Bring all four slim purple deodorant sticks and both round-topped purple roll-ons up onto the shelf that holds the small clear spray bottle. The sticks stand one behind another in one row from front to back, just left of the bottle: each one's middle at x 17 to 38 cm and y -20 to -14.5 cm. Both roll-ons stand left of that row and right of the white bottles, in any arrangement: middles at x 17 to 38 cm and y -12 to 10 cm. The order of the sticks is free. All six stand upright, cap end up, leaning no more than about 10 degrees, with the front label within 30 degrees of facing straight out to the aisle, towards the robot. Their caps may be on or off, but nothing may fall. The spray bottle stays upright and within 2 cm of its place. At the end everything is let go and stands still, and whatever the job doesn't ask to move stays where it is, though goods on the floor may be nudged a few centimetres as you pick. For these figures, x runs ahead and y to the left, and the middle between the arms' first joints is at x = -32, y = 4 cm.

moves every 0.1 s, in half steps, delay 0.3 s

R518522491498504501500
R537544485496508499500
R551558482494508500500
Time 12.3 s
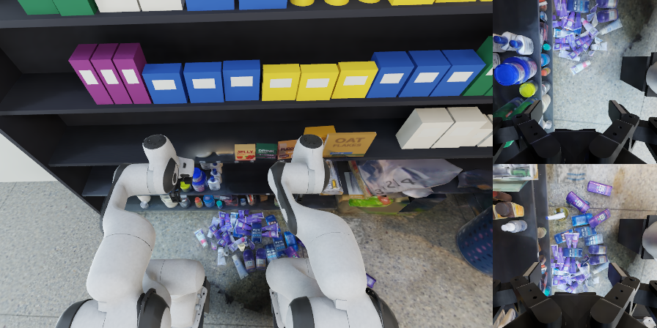C556 R550737373502600501499501400085e547655253 L432736374502600503504503400085e433655253

R548554485496506499500
R545550484496506501500
R547552482496506501500
R531534487
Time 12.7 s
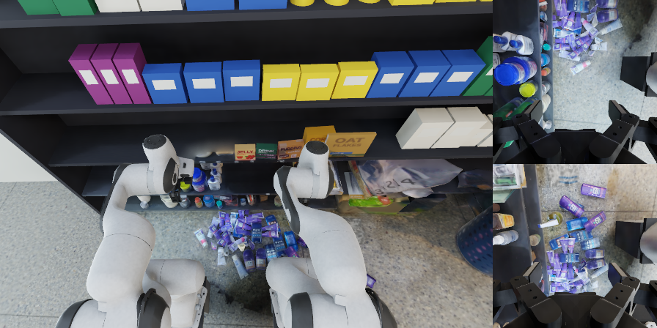C556 R557746370501600497494497400085e546655255 L432736374502600503504503400085e433655253

R533534491497504499500
R537540485497506499500
R550558478497506499500
R532538489
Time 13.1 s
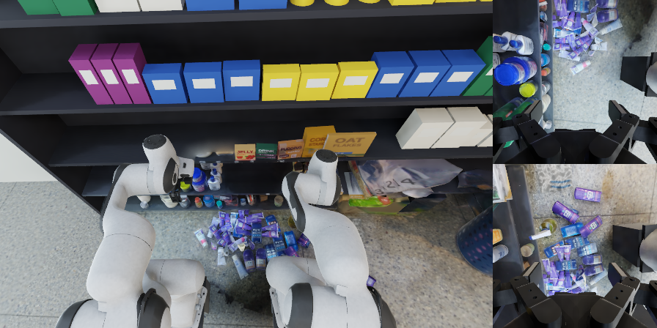C556 R565754366500600495490495401085e546653257 L432736374502600503504503400085e433655253

R530530487497504499500
R536538483496506499500
R551556476496508499500
R534538488
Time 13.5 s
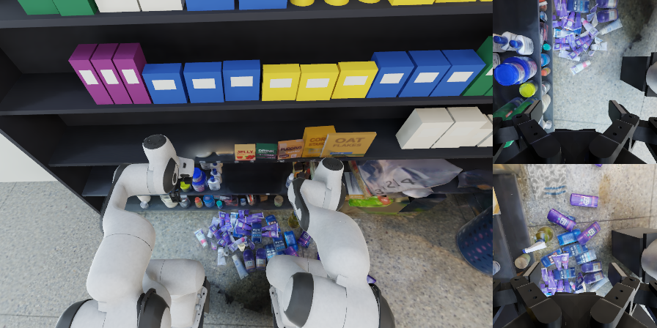C556 R572763363501600493487493401085e545652261 L432736374502600503504503400085e433655253

R530530487497504499500
R536536483497508499500
R551556476496510499500
R533538486
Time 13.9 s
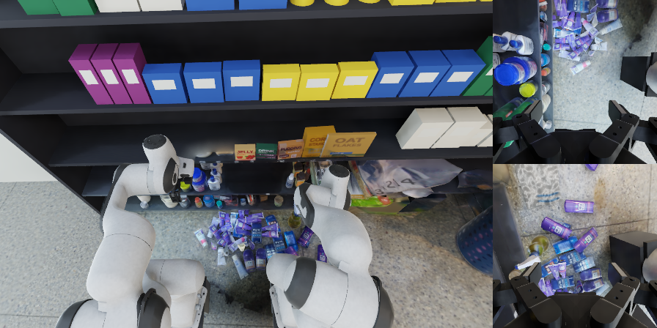C556 R580771359500600491482491402085e546650267 L432736374502600503504503400085e433655253

R531532487497504499500
R538536482499506498500
R552556473497510499500
R533538486
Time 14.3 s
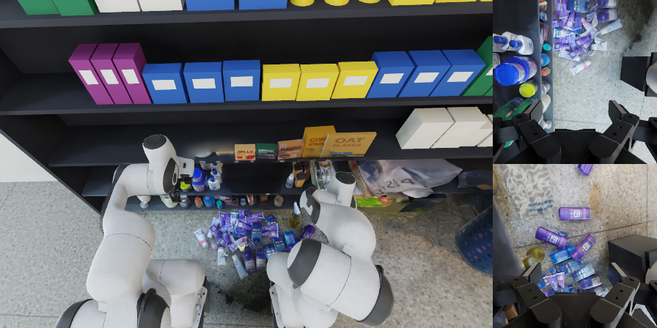C556 R587779355500599488477489403085e548648275 L432736374502600503504503400085e433655253

R530530487497504499500
R538536482497506499500
R551554471497510497500
R535538486499506498500
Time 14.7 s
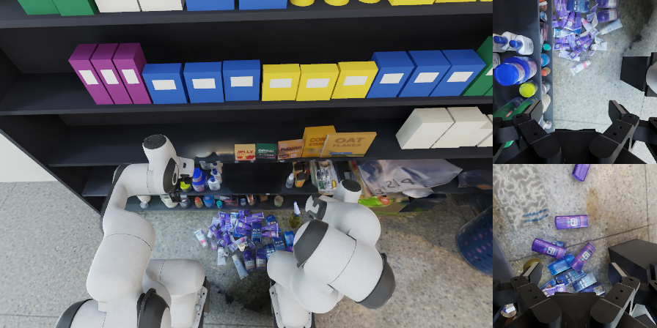C556 R594787351500599487472488405085e552647284 L432736374502600503504503400085e433655253

R530530487499504496500
R538536480497506497500
R551554471497510497500
R537538485499506498500
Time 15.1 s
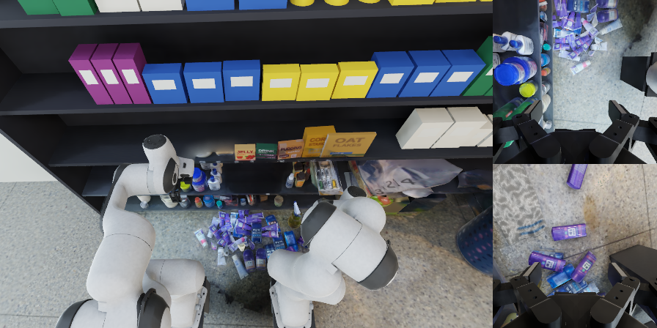C556 R602795347500599486466487407085e557647294 L432736374502600503504503400085e433655253

R532530489499504498500
R536536481499506496500
R551554469498508494500
R534538482
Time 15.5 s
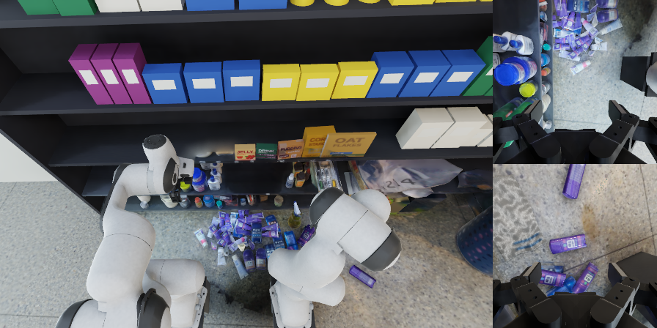C556 R609803343501599484461486409085e563649304 L432736374502600503504503400085e433655253

R529530486499506498500
R536534483499508496500
R551554469498508494500
R534540482
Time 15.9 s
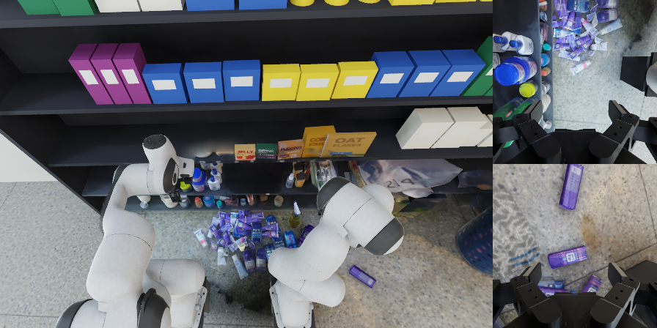C556 R617811338503599483457486411085e570653314 L432736374502600503504503400085e433655253

R531532485501504497500
R536534483501506496500
R551554469500506494500
R531540481
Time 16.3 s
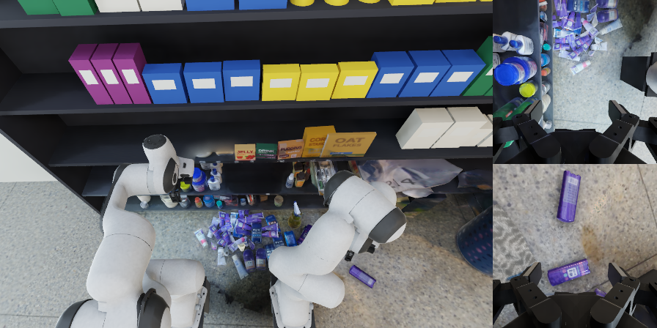C556 R624819334505598482452487413085e578659323 L432736374502600503504503400085e433655253

R529532486501504496500
R536534481502506493500
R549554470501508491500
R531542481501504496500
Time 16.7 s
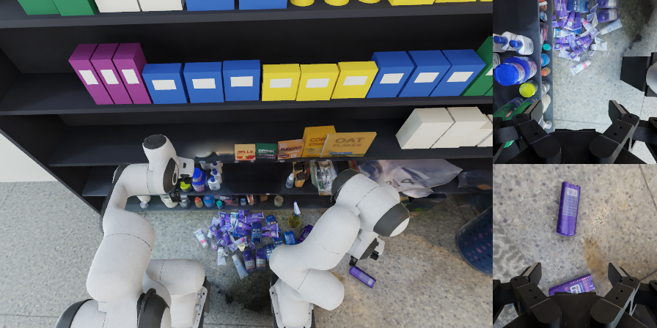C556 R631827329508598482448488415085e586667329 L432736374502600503504503400085e433655253

R528534488501504496500
R535536486502504493500
R543554470501506491500
R530544477502504493500
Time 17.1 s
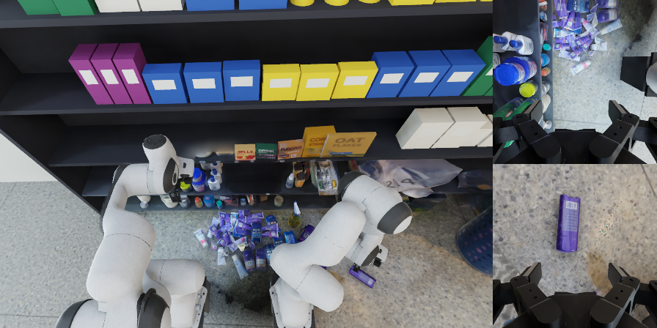C556 R638835324511598482444491418085e594675333 L432736374502600503504503400085e433655253

R522530490502502495500
R518524496502502495500
R519532489502504495500
R516528490
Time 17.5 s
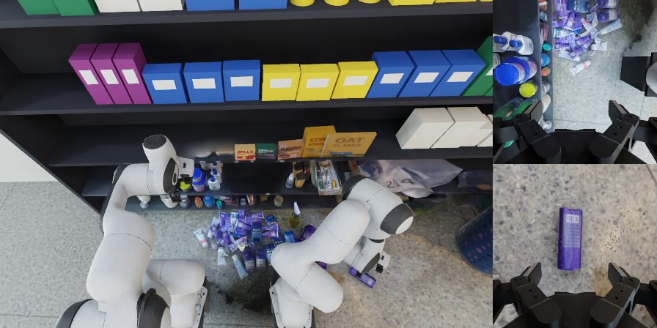C556 R645843320515597483441495419085e600685335 L432736374502600503504503400085e433655253

R511518496501502497500
R509514497
R507516495501502496500
R509516495
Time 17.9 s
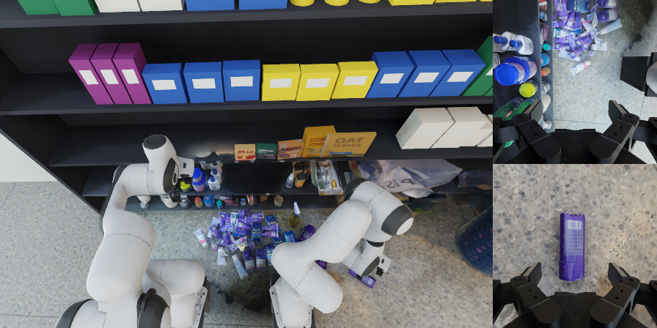C556 R648848318518597484439498421085e604690336 L432736374502600503504503400085e433655253

R509514495
R509512495499502498500
R508508497
R502506499
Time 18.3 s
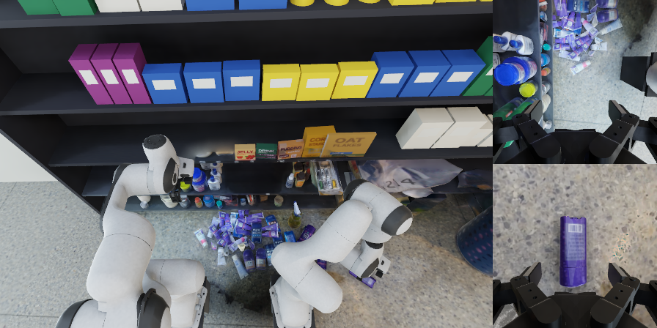C556 R649851317520597484438499421085e605693337 L432736374502600503504503400085e433655253

hold
hold
hold
R505530496511498494483
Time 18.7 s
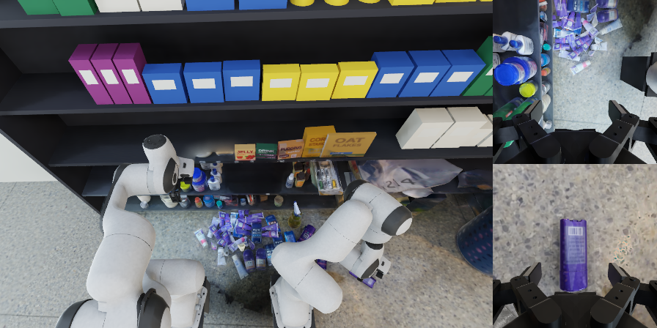C556 R650852316520597484438500422085e606696337 L432736374502600503504503400085e433655253

R509560490521498488483
R505558485518498491486
R509542488509500497495
R516520509
R512532509
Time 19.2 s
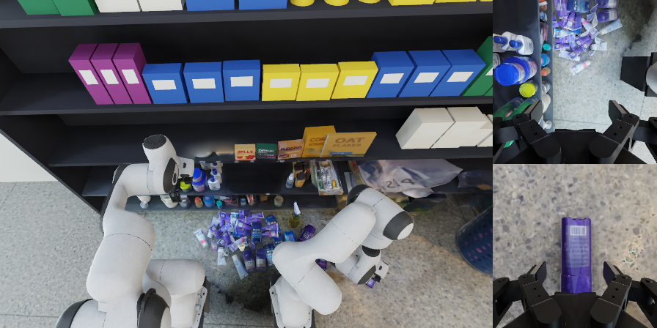C556 R651859315525596492438509422070e610703336 L432736374502600503504503400085e433655253

R507540495
R508522497502500499460
R504504501502500499460
R500496500502498499460
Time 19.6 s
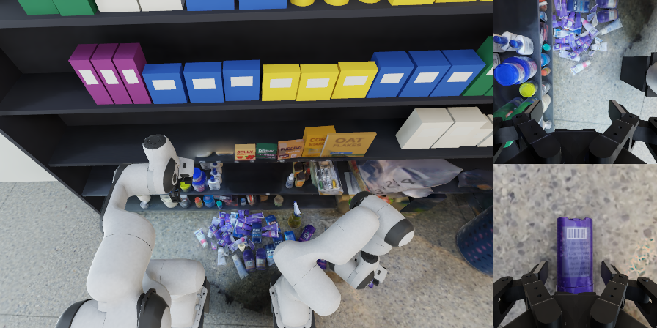C556 R653864315526596494438511422068e614710334 L432736374502600503504503400085e433655253

R498498501500498500460
R500500500500500500460
R500500500500500500460
R500500500500500500460
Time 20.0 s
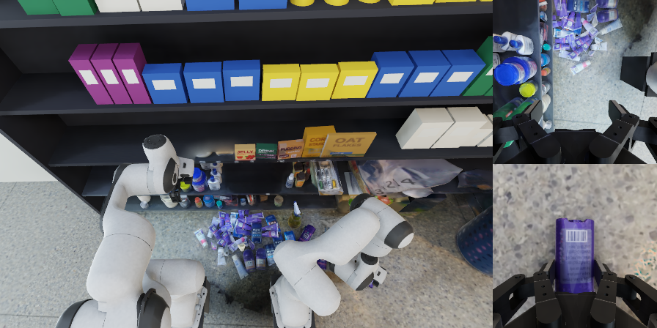C556 R654867315526596495439513422049e616713333 L432736374502600503504503400085e433655253

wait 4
R500470500
R500440500
R499418498
R497420497
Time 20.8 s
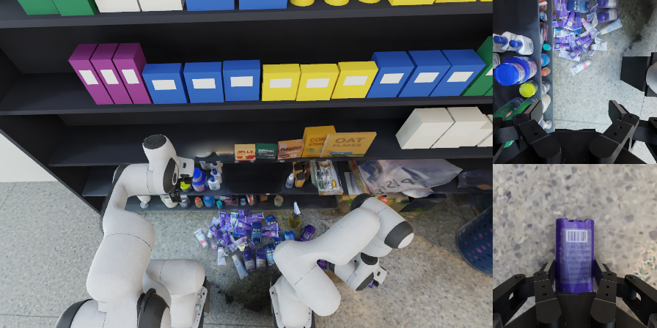C556 R654867315526596495439513422049e615712333 L432736374502600503504503400085e433655253

R496458499
R496488499
R497506499
R502504499
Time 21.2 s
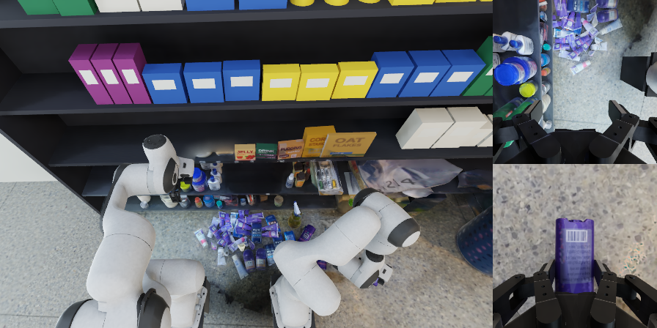C556 R654853315527596495439513422049e613699331 L432736374502600503504503400085e433655253

hold
hold
hold
hold
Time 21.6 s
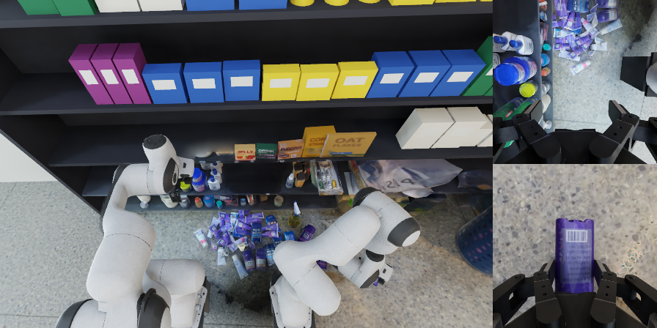C556 R653852315526596495439512422049e612697330 L432736374502600503504503400085e433655253

R499490498509504514490
R496480495517506526490
R504468488524506532490
R505472483523506528490
R493492505517502519490
R495494510515502518490
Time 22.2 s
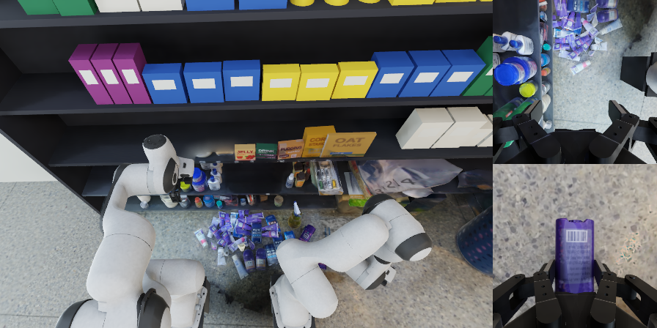C556 R653850314515599501435511425049e615692316 L432736374502600503504503400085e433655253

R499492504511502513490
R503484497517504519490
R500484489521506522490
R496484495527508529490
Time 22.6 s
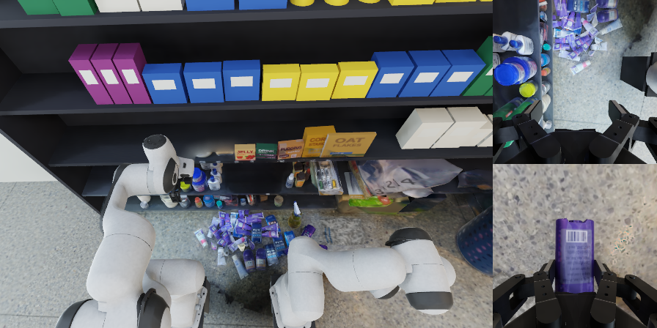C556 R652847313501599512431510429049e617686284 L432736374502600503504503400085e433655253

R503486490529508528490
R499492496529506528490
R501494497528506526490
R502494493528506524490
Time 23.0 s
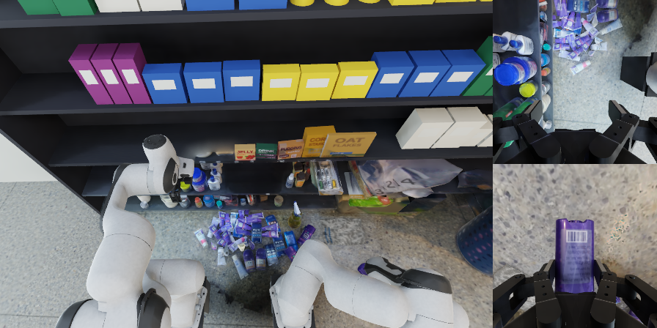C556 R652844310486595527425508434049e612690258 L432736374502600503504503400085e433655253

R501498491530506525490
R501502491530506525490
R503506490529508524490
R504508492529508524490
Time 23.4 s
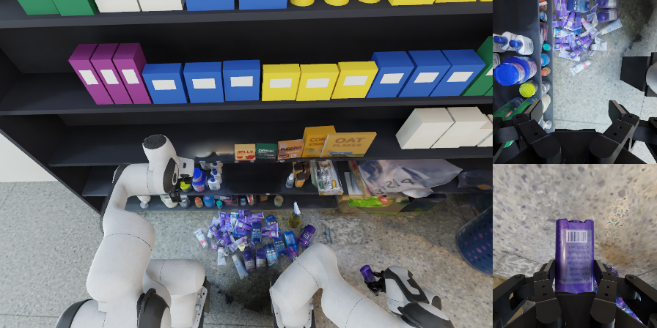C556 R651843308471584546421505439049e606700241 L432736374502600503504503400085e433655253

R504510492531506523490
R505514490531506521490
R505518490531508521490
R502520493531508521490
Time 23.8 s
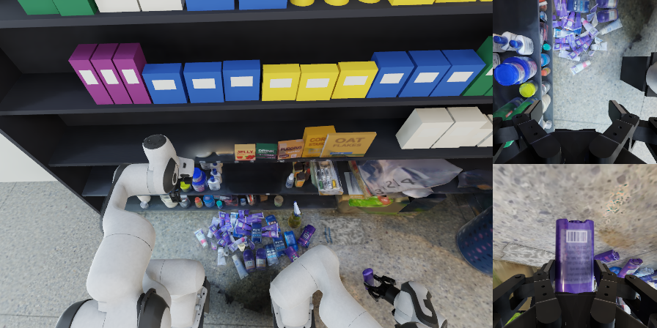C556 R651844306461566564416503445049e604714233 L432736374502600503504503400085e433655253

R504522492533506520490e514576514
R506524492530506519490e519574523
R507514495519502510490
R508512499513502508490
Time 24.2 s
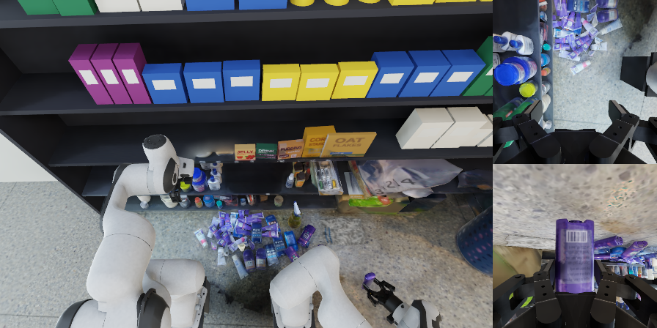C556 R650848305456544578413501451049e603729231 L432736374502600503504503400085e433655253

R502508499513504508490
R502514495516504509490e512538523
R501512496510502505490e519518523
R504508501
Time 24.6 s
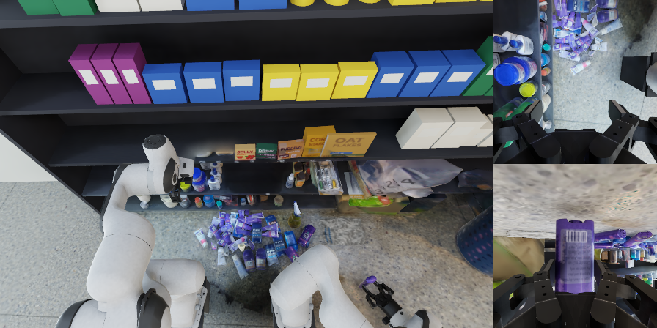C556 R651851304455529584412500453049e605739234 L432736374502600503504503400085e433655253

R506506504
R500512500
R499512496e512500515
R502504499502500499536e517492517
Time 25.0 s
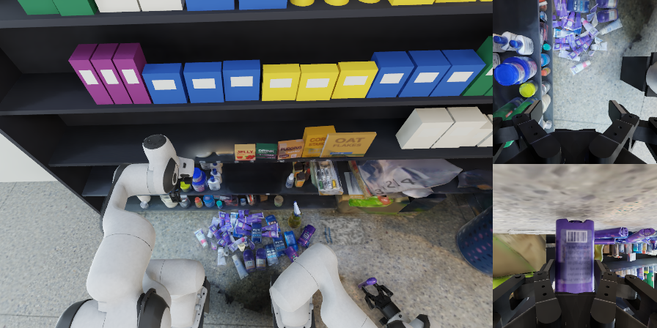C556 R651854304455523586411499454049e608744237 L432736374502600503504503400085e433655253

R503500501500498500536
R503500501500500500536
R499500498500502500529
R499500498500502500521
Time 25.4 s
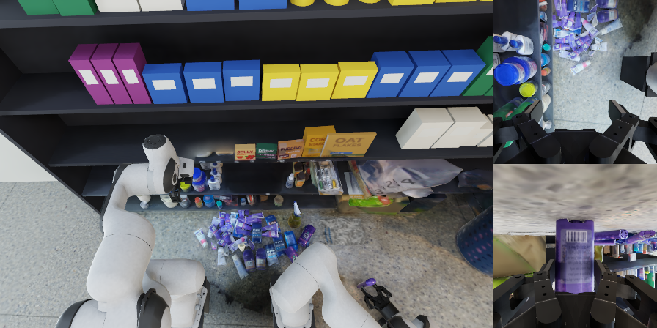C556 R651856303455523587411499454052e609744239 L432736374502600503504503400085e433655253

R501498502500500500512
R501500504
hold
hold
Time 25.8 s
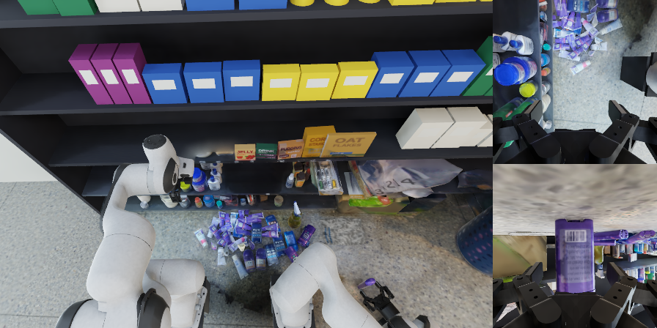C556 R651856303456522587411499455083e609744239 L432736374502600503504503400085e433655253

hold
hold
hold
R500498500495484498500
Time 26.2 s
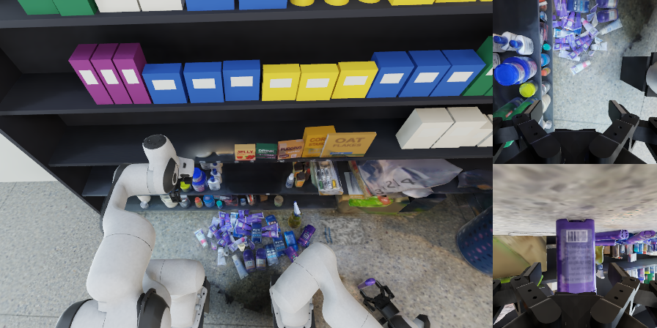C556 R651856303456523587411499455085e610744241 L432736374502600503504503400085e433655253

R499496503492468494500
R506496504488460491500
R508496504488462491500e547482566
R500500494490464491500e538482561
R499498492490464491500
R504498501490464491500
